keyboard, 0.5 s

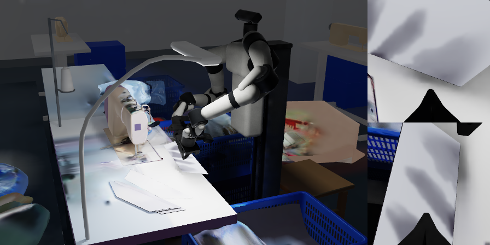R -3 755 1776, 20 72 -66, -89 -15 -43, 0. L 4 759 1656, -15 92 37, 41 40 -82, 0. Camera 819, 0 34 94, 100 0 0

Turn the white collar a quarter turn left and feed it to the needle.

R> d5 f2 s10 i2 e3 l2 L> f2 e1
